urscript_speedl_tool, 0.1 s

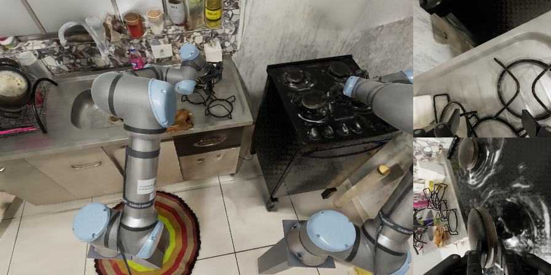R 537 867 766, -71 65 26, 61 76 -23, 25. L 26 916 907, 35 89 28, -15 35 -93, 88. Camera 1159, -1 84 54, 100 2 0

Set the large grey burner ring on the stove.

speedl(in_tool([-0.001, 0.031, 0.027, 0.00, 0.00, 0.00]), a=5) # right
rq_move(255) # right
speedl(in_tool([0.000, 0.000, 0.000, 0.00, 0.00, 0.00]), a=5) # left
rq_move(0) # left
